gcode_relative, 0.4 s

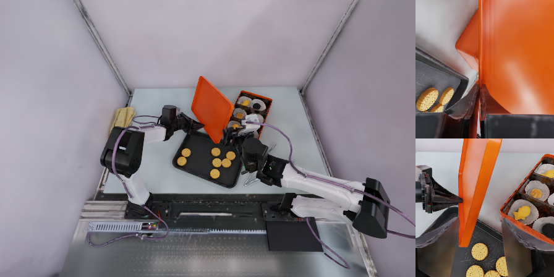R 273 -61 259, 96 27 -12, 25 -96 -15, 49. L 403 73 111, 51 -71 -49, 40 -30 86, 2. Camera -119 13 857, 51 3 -86, 1 -100 -3

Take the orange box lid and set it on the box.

T1 G91 G1 X0.6 Y0.2 Z0.0 A0.0 B0.2 C0.3 S49.8
T2 G91 G1 X3.5 Y-12.2 Z2.1 A-2.1 B-0.6 C2.3 S0.0
